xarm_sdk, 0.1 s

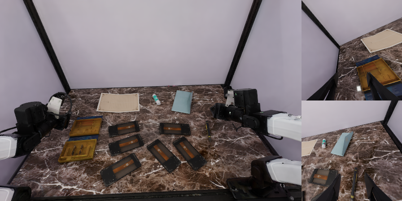R 307 -360 135, 83 7 -56, -6 -98 -21, 51. L 351 353 161, 94 -5 -35, -18 -91 -37, 62. Camera -183 1 622, 77 -7 -63, -10 -99 -1
right.set_servo_cartesian([306.6, -360.0, 135.3, -159.2, -53.5, -20.7])
right.set_gripper_position(461)
left.set_servo_cartesian([351.5, 353.4, 160.8, -132.9, -59.3, -54.1])
left.set_gripper_position(556)

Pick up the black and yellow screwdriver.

right.set_servo_cartesian([277.8, -347.4, 116.8, -165.1, -38.5, -19.5])
right.set_gripper_position(449)
left.set_servo_cartesian([349.6, 323.0, 157.8, -136.9, -48.4, -62.8])
left.set_gripper_position(545)
